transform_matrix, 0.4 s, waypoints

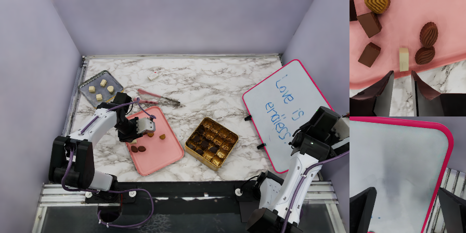R 138 -490 219, 28 -82 -50, -95 -32 0, 88. L 229 234 58, 4 -33 -94, -99 -12 0, 24. Camera -176 45 953, 50 0 -87, -1 -100 0
right matrix: 0.158 -0.948 0.278 0.138 -0.472 -0.319 -0.822 -0.490 0.868 -0.001 -0.497 0.219; gripper: 0.088
left matrix: 0.111 -0.993 0.041 0.229 -0.936 -0.119 -0.332 0.234 0.335 -0.002 -0.942 0.058; gripper: 0.024

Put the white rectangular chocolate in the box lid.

right matrix: 0.157 -0.948 0.278 0.138 -0.472 -0.320 -0.822 -0.490 0.868 -0.002 -0.497 0.219
left matrix: 0.110 -0.993 0.046 0.231 -0.935 -0.119 -0.334 0.233 0.338 -0.006 -0.941 0.028
